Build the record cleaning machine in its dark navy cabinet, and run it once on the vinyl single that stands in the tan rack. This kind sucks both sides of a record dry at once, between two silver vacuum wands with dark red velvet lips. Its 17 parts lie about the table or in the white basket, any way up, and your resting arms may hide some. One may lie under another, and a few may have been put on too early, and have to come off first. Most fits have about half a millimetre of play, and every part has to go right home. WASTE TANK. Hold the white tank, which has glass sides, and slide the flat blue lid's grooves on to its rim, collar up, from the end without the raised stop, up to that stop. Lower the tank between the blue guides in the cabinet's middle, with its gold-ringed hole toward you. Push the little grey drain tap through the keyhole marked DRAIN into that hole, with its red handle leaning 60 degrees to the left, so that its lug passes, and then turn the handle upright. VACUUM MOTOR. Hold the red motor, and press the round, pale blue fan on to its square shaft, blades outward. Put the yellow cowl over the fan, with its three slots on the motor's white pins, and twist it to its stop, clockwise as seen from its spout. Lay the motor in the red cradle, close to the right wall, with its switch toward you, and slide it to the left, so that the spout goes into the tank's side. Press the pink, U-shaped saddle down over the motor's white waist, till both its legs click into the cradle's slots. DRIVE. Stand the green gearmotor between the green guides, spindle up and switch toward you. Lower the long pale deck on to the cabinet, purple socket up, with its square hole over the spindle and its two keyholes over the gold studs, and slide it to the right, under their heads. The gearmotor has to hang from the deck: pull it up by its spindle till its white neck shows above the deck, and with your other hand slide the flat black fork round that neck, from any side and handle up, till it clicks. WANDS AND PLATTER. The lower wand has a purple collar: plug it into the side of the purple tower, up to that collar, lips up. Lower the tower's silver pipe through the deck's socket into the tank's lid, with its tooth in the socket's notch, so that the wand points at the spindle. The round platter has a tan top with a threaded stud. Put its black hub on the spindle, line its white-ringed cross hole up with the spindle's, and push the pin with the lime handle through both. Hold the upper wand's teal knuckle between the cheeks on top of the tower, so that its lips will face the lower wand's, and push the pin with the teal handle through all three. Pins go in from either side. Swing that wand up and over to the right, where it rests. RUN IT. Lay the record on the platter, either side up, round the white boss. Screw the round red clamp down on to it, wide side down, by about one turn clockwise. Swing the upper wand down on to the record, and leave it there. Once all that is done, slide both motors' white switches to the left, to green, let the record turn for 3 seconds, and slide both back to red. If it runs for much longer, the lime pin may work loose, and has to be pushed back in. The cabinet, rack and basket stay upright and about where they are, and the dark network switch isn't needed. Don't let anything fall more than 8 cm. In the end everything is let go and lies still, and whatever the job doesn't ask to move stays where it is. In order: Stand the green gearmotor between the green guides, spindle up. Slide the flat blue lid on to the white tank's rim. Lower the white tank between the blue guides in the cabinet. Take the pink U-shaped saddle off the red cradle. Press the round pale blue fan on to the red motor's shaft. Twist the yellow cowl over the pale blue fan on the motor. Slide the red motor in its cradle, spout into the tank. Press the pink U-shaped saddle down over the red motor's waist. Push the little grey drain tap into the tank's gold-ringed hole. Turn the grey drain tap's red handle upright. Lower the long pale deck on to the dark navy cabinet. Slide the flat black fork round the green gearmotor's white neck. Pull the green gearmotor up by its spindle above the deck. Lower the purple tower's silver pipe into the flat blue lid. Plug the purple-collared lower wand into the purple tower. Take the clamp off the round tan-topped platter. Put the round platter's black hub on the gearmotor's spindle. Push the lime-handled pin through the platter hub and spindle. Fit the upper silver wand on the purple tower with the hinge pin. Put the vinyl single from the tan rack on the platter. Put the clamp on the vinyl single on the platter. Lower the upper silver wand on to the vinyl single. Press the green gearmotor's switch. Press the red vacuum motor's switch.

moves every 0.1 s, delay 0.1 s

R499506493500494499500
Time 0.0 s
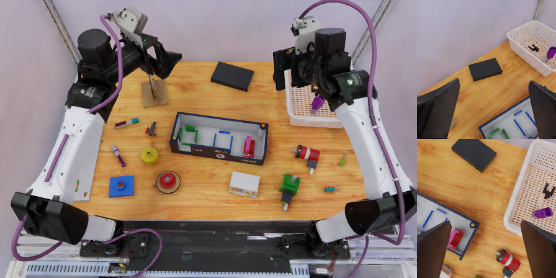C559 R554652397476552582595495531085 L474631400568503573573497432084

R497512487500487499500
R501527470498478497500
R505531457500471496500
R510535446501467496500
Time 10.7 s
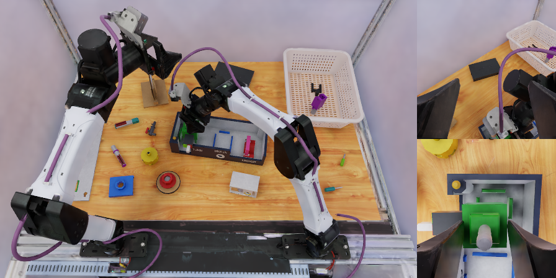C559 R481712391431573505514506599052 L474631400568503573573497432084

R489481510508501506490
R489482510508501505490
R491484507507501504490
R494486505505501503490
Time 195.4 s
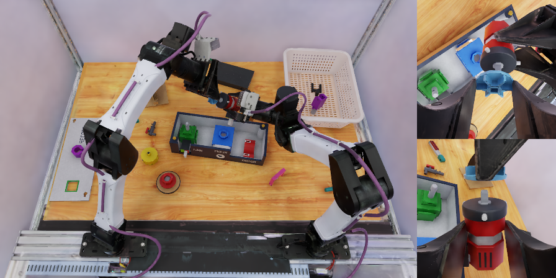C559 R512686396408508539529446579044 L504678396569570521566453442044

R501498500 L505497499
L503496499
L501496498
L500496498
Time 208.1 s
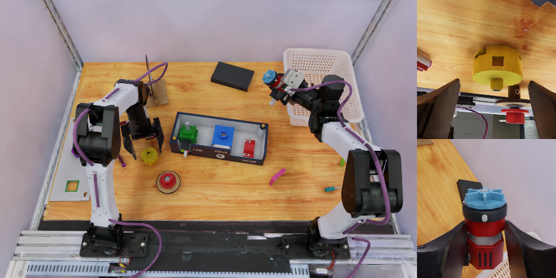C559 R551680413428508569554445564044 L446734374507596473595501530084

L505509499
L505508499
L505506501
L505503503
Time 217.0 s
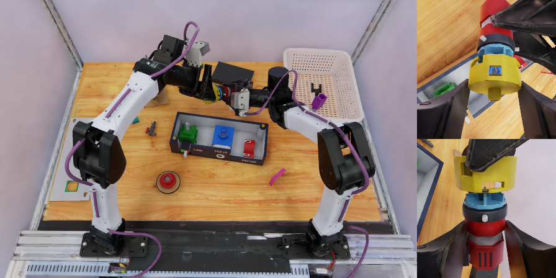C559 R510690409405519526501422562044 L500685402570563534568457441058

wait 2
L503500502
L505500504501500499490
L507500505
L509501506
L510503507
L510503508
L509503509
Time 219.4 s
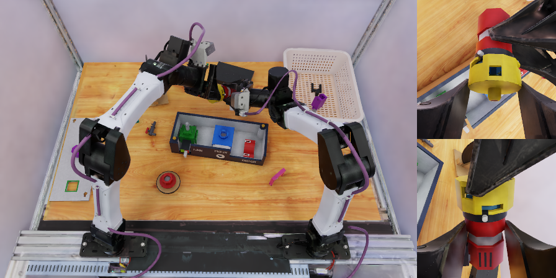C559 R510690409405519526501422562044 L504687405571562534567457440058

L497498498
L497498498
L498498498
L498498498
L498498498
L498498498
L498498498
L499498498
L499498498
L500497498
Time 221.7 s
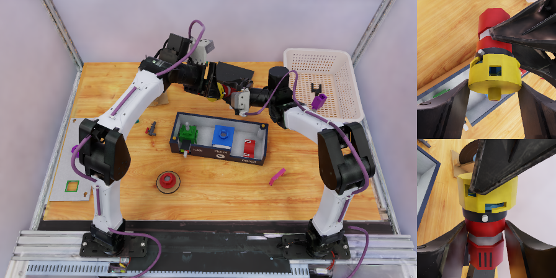C559 R510689409405518527502421561044 L503685405570563535569457441058

R500503498 L507511505
R500502498 L505509504
R499499497 L504506503
R498498497 L503503503
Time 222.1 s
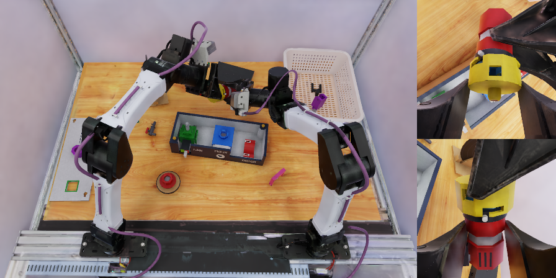C559 R510691409406520528502422563044 L505688406569563534569456442058

R498497497
R498497497
R498497497
R498498497
R498498498
R498498497
R498498498
R498498498
R498498498
R498498498
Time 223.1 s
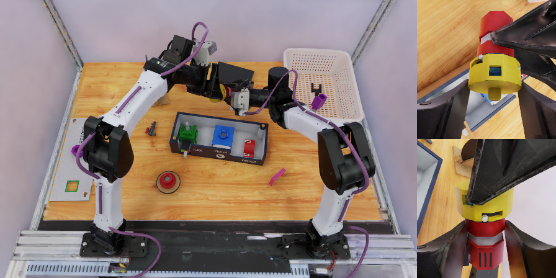C559 R510691409406520527502422562044 L505688406570563534568456442058

hold
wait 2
L497500501506503505490
L496501502512507510490
L496501503516509513490
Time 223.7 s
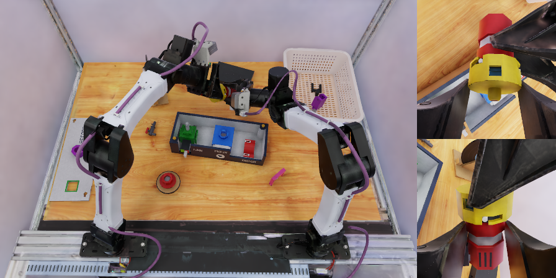C559 R510690409405519526502422562044 L506688406570563534568457441058

L496500503519510515490
L495498503520510515490
R499498500 L495496503520509515490
R498497500 L494495503520509515490
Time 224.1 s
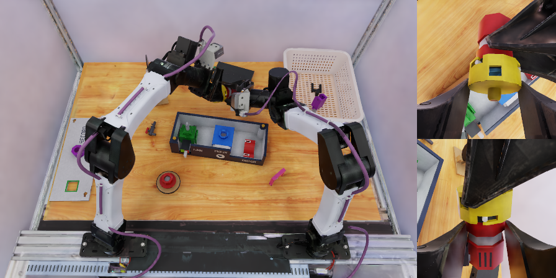C559 R511691409406520527502422563044 L506689407567564536565472429058

R498497499 L494495502520509515490
R498497499 L494495502521509515490
R498497499 L494494503521509515490
R498497499 L494495501520508514490
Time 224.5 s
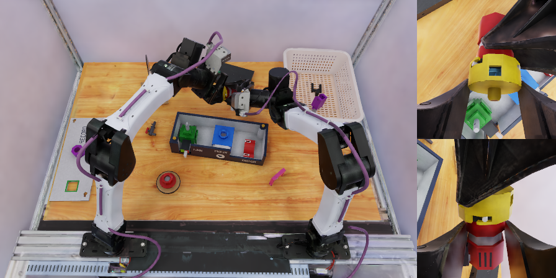C559 R511691409406520528502422562044 L506689407564566539561487422058

R498497499 L495496499517508512490
R498497500 L495496499514505509490
R499498500 L495496500511505508490
L496498500509505507490
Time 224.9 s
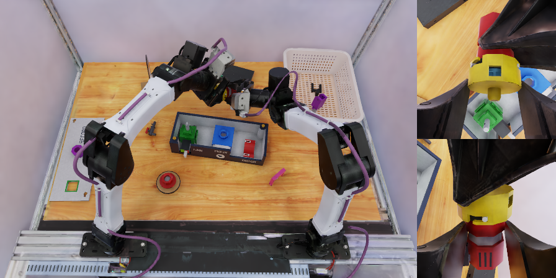C559 R510690409406519527501420560044 L506688407561566544557501418058

R500500499497500501490 L497498499508505507490
R500500499497500501490 L497498499508505507490
R500500499497500501490 L497498499508505507490
R500500499497500501490 L497498499507505507490
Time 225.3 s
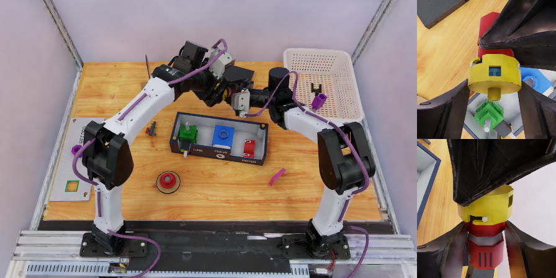C559 R510690409406519527501420560044 L506688407561566544557502418058

R500502499496500500490 L500500500500500500490
R500503500496501500490 L500500500500500500490
R501503499496501500490
R501504499496501500490
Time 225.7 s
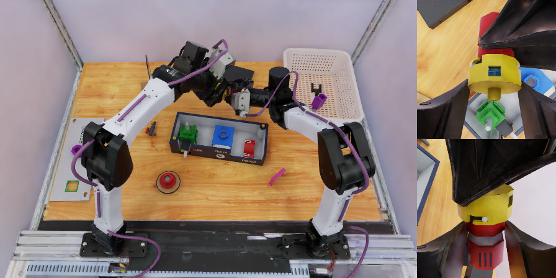C559 R510689409405518527502420559044 L506687406560566546558505419058

R500503499497501500490
R501503499
R501503500
R501503500 L498499501
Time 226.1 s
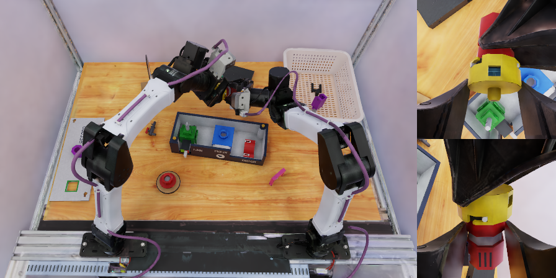C559 R510689409405518527502420560044 L506688406560566546558504419058

R501503500 L496498502
R501503500 L496498502
R501503500 L496498502
R501503500 L496498502
R500503500 L496498502
R501502500 L496498502
R501502500 L496498502
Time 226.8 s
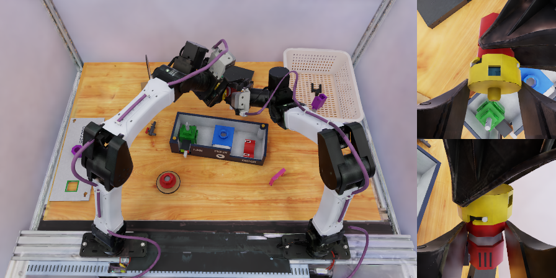C559 R510690409405518527502421561044 L506688406560566546558504419058

R501502500 L497498502
R501502500 L498497502
R501502501 L499498501
R501501501 L499497501
R501501501 L499497501
R501501501 L499497501
R501501501 L499497501
R502501501 L500497502
R502501501 L500497502
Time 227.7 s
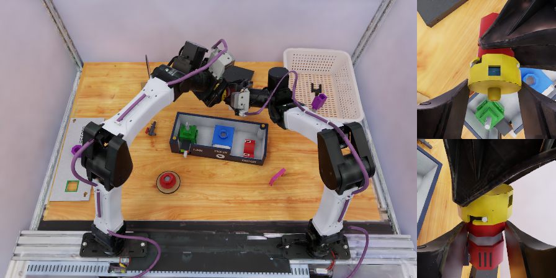C559 R510690409405518526502422562044 L505688406560566545558503418058

R502501501 L500497502
R502502501 L500498502
R502503501 L500499502
R502503501 L500499502
R502502501 L500499502
R502502501 L500499502
R502502501 L500499502
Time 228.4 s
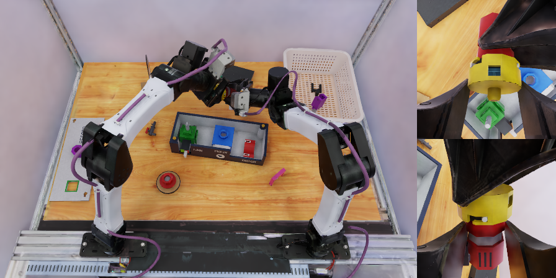C559 R510689409405518526502421562044 L505687406560566545557504418058

R502502501 L500499502
R502503501 L500499502
R502503501
R501503501 L501499501500499499516
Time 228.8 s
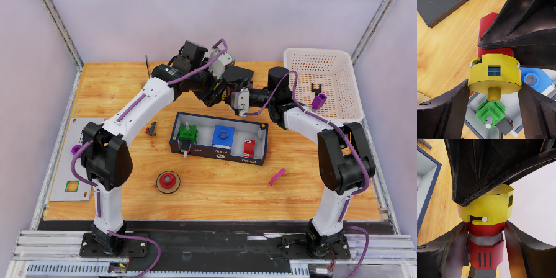C559 R510689409405518526502421561044 L505687406560566545557504418058

R501502501 L501499501500499499516
R501502501 L501499501500499499515
R500497503 L501501498496496497500
R500495503503500501490 L501501497495495496500
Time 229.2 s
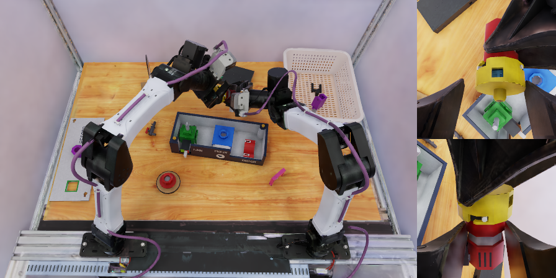C559 R510691408405520526501423564044 L505687407560565546553510416073

R499495503503500501490 L501502497495495496500
R500495503503500501490 L501502497495495497500
R499495502503500501490 L500502498495495497500
R499496502503500501490 L500502497495496498500
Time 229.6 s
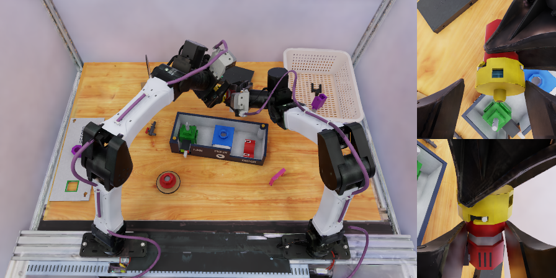C559 R510691408405520526501423564044 L505686407560565546554509417073

R499496502503500501490 L500503497496497499500
R499496502 L499504496496499500500
R500496502 L499504496
R499497501 L499504496
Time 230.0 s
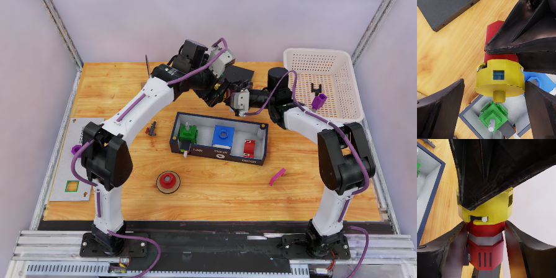C559 R510691408405519526501423563044 L506686407560564547557506418073

R500499501 L499504496
L499503496
L500503496
L500503497
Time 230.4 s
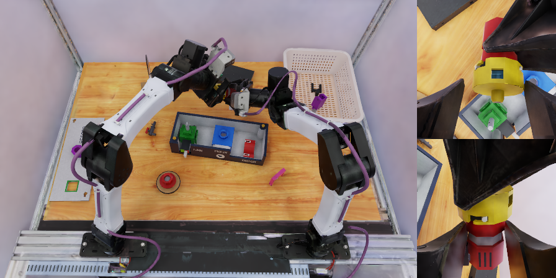C559 R510690409405518526502421562044 L505686407560565547558505419073

R500502500 L500503498
R500502500 L501503499
L501503499
L501502500
